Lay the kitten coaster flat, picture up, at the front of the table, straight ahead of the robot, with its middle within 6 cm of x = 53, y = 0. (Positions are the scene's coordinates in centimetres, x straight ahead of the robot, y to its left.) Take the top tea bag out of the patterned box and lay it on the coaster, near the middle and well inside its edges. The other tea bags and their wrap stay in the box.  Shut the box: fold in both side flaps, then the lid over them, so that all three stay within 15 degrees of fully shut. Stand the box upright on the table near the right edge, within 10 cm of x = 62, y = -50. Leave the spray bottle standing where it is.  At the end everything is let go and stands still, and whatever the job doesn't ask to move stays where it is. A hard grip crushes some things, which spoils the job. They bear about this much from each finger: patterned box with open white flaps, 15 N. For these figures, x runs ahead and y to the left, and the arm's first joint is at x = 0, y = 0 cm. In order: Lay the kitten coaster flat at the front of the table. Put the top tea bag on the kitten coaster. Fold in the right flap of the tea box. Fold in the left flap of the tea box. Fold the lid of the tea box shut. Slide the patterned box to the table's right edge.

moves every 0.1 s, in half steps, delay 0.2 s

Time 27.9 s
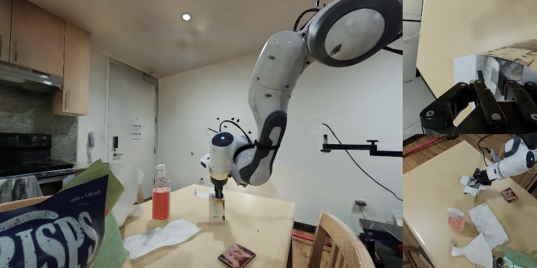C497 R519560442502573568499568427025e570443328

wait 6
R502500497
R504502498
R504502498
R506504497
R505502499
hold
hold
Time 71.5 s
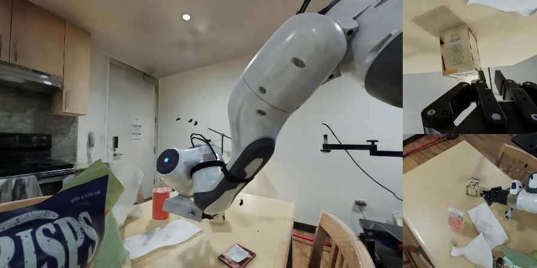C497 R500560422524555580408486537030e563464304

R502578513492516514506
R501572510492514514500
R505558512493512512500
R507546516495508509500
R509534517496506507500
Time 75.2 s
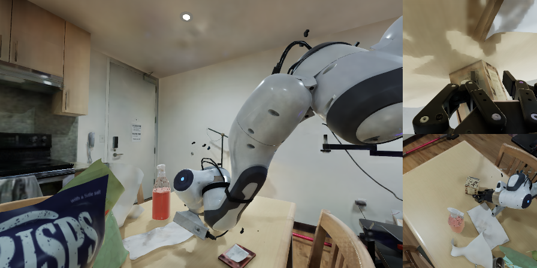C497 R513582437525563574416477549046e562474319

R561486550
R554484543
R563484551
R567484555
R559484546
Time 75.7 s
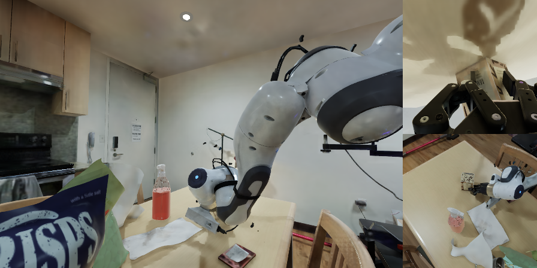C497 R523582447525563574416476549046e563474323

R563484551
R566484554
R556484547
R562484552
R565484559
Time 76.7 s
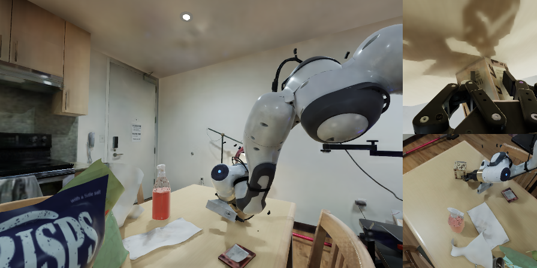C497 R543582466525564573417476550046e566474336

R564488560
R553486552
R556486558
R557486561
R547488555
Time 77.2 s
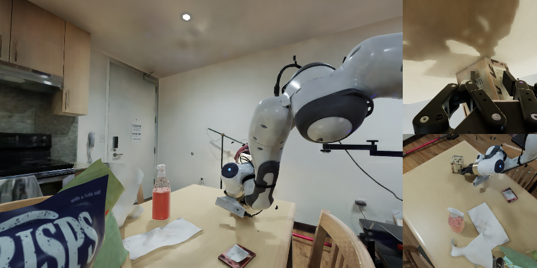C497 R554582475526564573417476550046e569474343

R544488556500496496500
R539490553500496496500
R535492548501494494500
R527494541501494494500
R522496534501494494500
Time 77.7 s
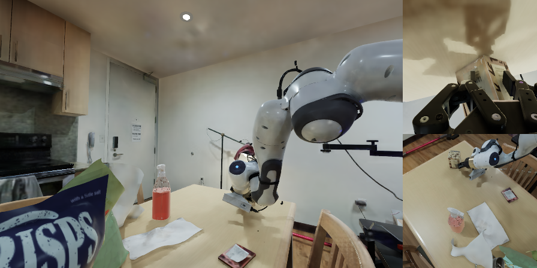C497 R563581484526564572417476551046e572474350

R518496529501494494500
R514496527501494494500
R514494527500494496500
R514494527502494497500
R510494522500494496500
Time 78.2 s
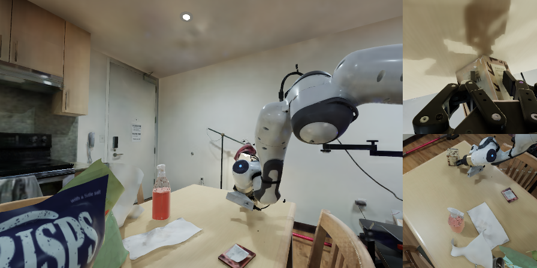C497 R567581488526564572417476551046e574475353

R510496519501494494500
R510496519501494494500
R507496516501494494500
R505496515501494494500
R503496511501494494500
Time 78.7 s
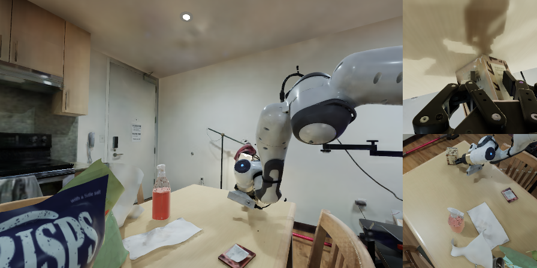C497 R568581490525564572417476551046e575475355

R503496511501494494500
R501496510501496494500
R501496510501496494500
R501494510500496496500
R502496508
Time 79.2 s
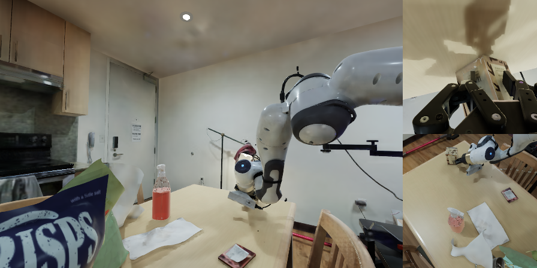C497 R568581490525564573416477550046e575475355

R501496505
hold
hold
hold
hold
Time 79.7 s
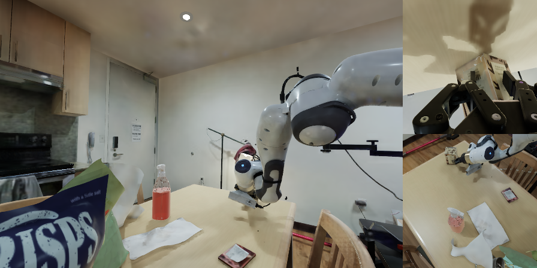C497 R569580491525563573415478548046e575475354

R496496486
R492492474
R483476449502500501540
R479460425502502501540
R481426413500504500539
R484396408499506502530
R494392418498508503521
R505402427495508504512
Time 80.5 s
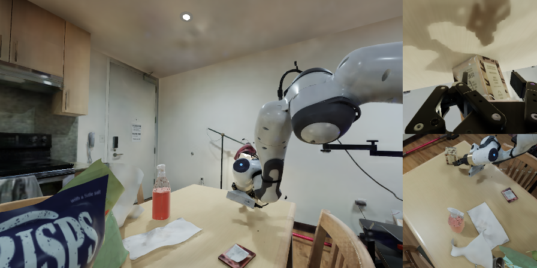C497 R563574485524561575413478545076e571472348

R518438441494508503500
R523468453493506500500
R524486463494506499500
R518494469494504499500
R513496473
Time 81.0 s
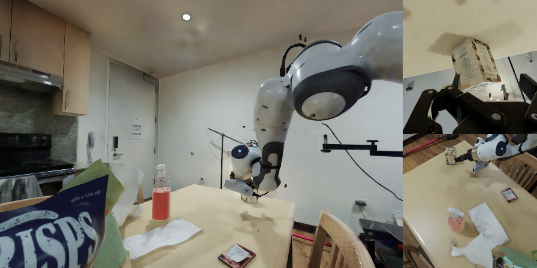C497 R562562479524562575415476547088e569461341

R509494473
R507494476
R504494481
R503498488
R503500495
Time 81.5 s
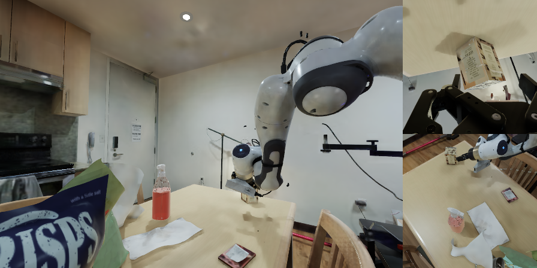C497 R563562477525563574415478548088e569459340

hold
R502502504
R500502504
R499502506
R499502506
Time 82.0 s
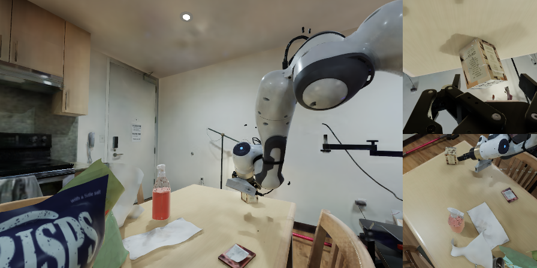C497 R564561475525564573415478549088e569457339

R497502505
R497502505
R497502505
R497502505
R497502505
R499502506
R499502506
R500502504
R500504504
R501504503
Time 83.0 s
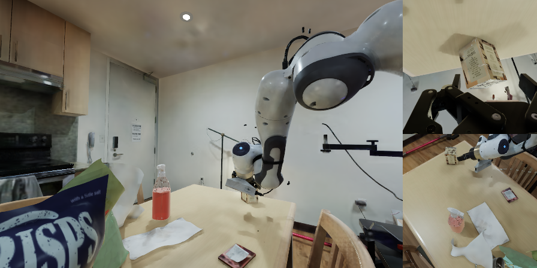C497 R563561476525564573416478549088e569457339

hold
hold
hold
hold
hold
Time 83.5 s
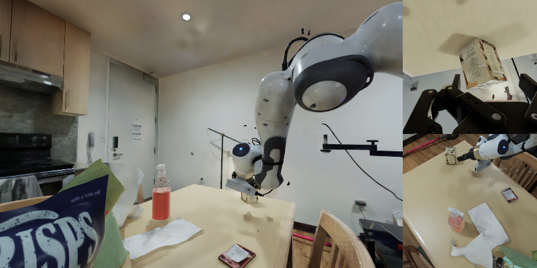C497 R563562476526563573415478548088e569458340

hold
hold
hold
hold
hold
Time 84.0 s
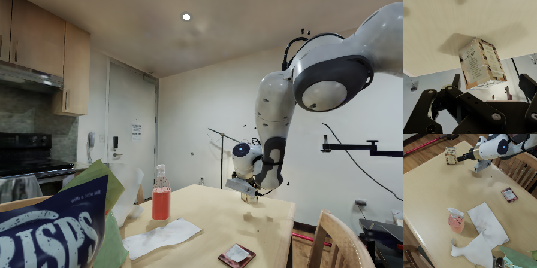C497 R563562476525563573415478549088e569458340

hold
hold
hold
hold
hold
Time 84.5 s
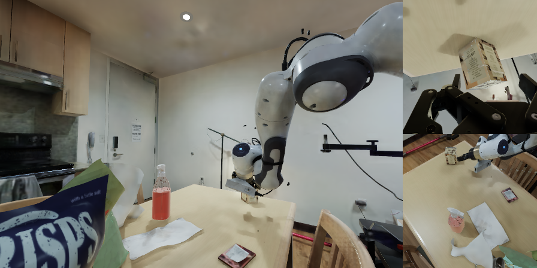C497 R563562476525563573416478549088e569458340

done
